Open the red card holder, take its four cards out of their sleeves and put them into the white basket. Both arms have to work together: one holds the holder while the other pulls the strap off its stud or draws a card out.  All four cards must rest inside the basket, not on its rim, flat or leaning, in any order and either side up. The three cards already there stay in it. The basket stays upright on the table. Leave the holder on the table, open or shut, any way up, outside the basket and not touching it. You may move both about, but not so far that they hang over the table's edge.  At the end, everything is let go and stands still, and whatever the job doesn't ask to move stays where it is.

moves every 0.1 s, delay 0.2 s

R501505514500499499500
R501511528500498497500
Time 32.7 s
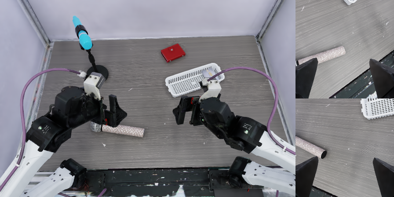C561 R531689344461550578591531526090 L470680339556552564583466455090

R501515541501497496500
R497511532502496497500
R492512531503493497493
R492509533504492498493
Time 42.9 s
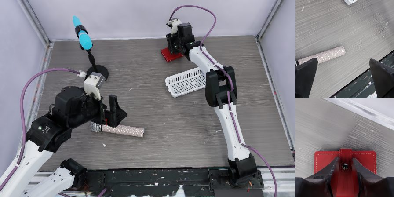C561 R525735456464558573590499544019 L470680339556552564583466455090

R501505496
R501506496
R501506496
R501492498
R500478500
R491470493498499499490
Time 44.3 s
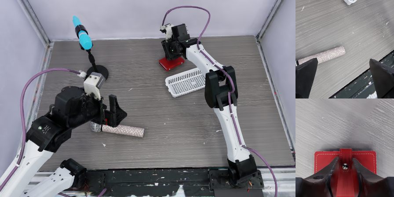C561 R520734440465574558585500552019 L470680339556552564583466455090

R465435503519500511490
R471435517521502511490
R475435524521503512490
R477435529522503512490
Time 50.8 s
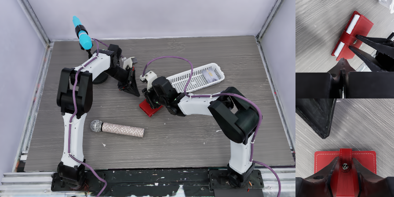C561 R496734380447562558574500567019 L486731383569571488571430492000

R502502499 L514504485
R502502499 L515502488
R501502499 L512497493503499500500
R501502498 L508497497503498500500
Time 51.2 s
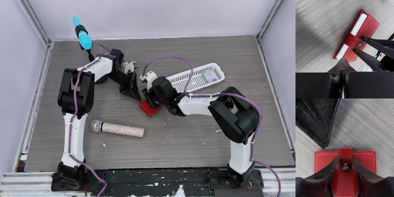C561 R496734380447562558574500567019 L488735379569571486571430494000

R501502498 L505498498503498500500
R501502499 L504499498503499500500
R501502499 L504499497
R501502499 L503502497
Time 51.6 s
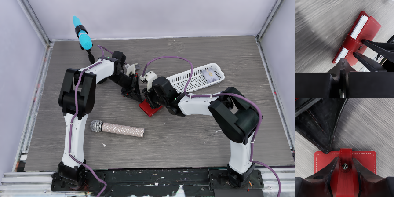C561 R496734380447562558574500567019 L490737378569571487571430494000

R501501499 L501504497
L500506497
L500506497
L500506497
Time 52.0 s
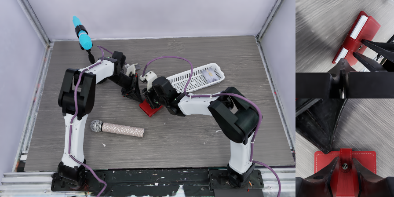C561 R497734380447562558574500567019 L490737378570571487571429494000

L500506497
L500506497
L500506497502499502500
L500506497501499503500
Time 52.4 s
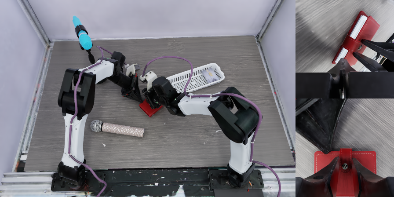C561 R497734380447562558574500567019 L490737378571570487570428494000

L500506498
L500506498499500503500
L500506498500500503500
L500505498
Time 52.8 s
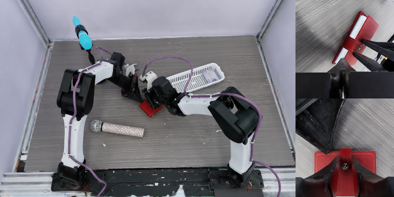C561 R497734380447562558574500567019 L490737378571570489569428493000

L500505498
L500505498
L500505498
L500505498
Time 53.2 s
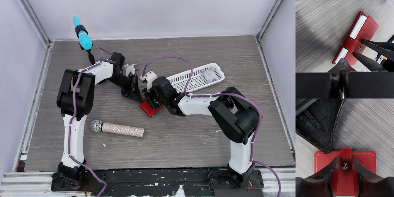C561 R497734380448562558574500567019 L490737378571570489569428493000

L500505498
L501497498
L502490499
L505489496
L508489493
L508491494
L508494494
L507497494498501498500
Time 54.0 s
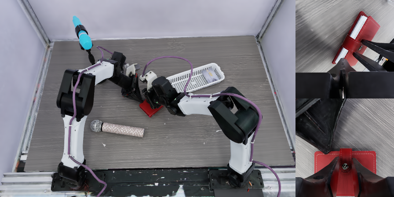C561 R497734380448563558574500567019 L490737378568572491572431492000

L507499494497501498500
L507500494498501498500
L506503494498501498500
L506506494498501498500
L506507494497502498500
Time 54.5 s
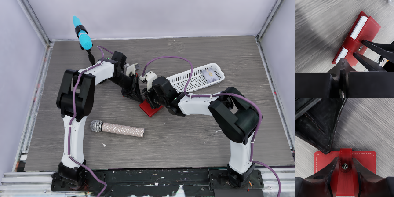C561 R497734380448563558574500567019 L490737378568573491573432492000

L506507494497502498500
L506506494497502498500
L506506494497502498500
L506506494497502498500
L506506494497502498500
L505506494497502498500
L506506494497502498500
L506506494497502498500
L506506494497502498500
L505506494497502498500
L506506494497502498500
L506506494497502498500
L505506494497502498500
L502496497497502498500
L499485500497502498500
L499483500497502498500
L501480500498502498500
L503484499498502497500
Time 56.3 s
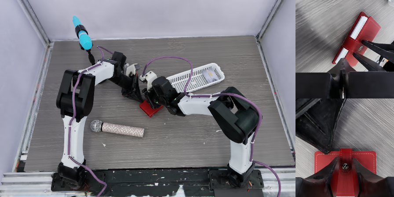C561 R497734380448563558574500567019 L490736378568573491573432493000

L505487497499501497500
L508488498500501497500
L509489497500501497500
L507492497499500497500
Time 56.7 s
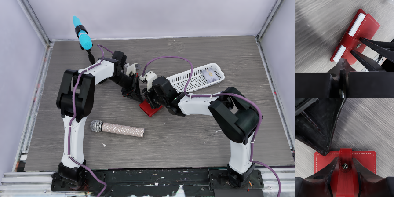C561 R497734380448563558574500567019 L490736378567574490573432493000

L505494499499500496500
L503494501499499496500
L502493502499499496500
L502493502499499496500
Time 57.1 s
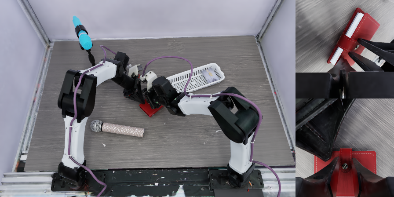C561 R497734380448563558574500567019 L492736376567574489573433492000

L502493502499499496500
L502493502499500496500
L502493502499500496500
L502493502500500496500
L502493501499500497500
L501494501499499497500
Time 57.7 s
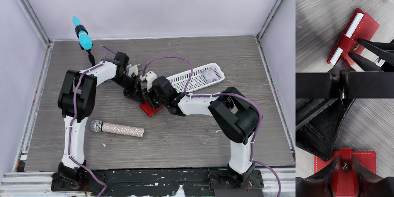C561 R497734380448563558574500567019 L492736376567574489573432492000

L501495500
L500496500
L500497500
L500497500
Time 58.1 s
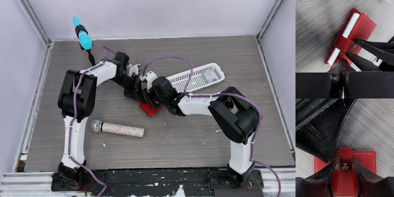C561 R497734380448563558574500567019 L493735376569572489572431492000

L500498500
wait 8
L498501501
L496503502
L496506501
L496509501
L496509501
L495512501
L494515500
L494515500
